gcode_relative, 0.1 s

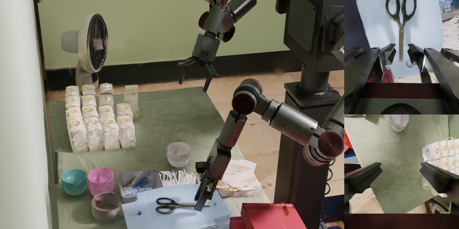R 403 -61 193, 35 17 -92, 91 -28 29, 81. L 521 488 111, 30 -9 -95, -25 -97 1, 28. Camera 883 1752 1149, -19 -85 -49, -98 22 0

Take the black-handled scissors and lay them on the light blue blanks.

T1 G91 G1 X0.0 Y0.0 Z0.0 A0.0 B0.0 C0.0 S82.3
T2 G91 G1 X-1.6 Y-0.2 Z3.5 A0.0 B0.0 C0.0 S29.8
